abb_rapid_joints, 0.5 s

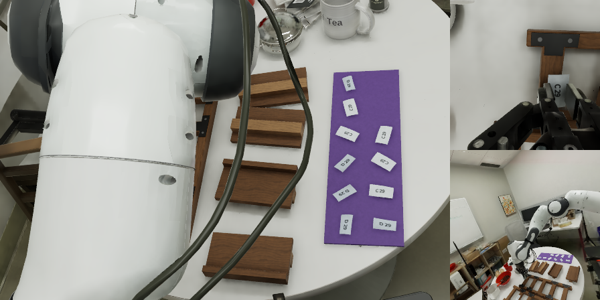R joints -20 62 24 -78 -28 134 -62, 719 -15 62, 0 2 -100, -96 27 1, 20. Camera -84 -175 853, 61 10 -79, -15 -96 -23
MoveAbsJ [-20.3,62.0,24.4,-77.9,-28.5,133.8,-61.5], vmax, fine, tool0;
g_MoveTo 20.3;

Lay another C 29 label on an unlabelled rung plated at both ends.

MoveAbsJ [-18.3,63.8,22.9,-76.2,-28.9,134.4,-59.2], vmax, fine, tool0;
g_MoveTo 7.7;
